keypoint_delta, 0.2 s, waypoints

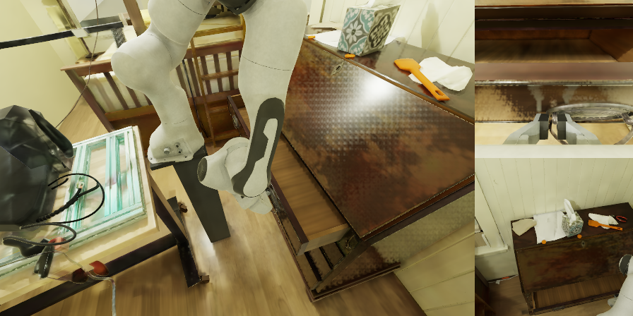R 54 603 412, 68 71 20, 27 2 -96, 9. Camera 528, -6 72 70, 100 9 0

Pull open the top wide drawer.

R457502488504499492501498505
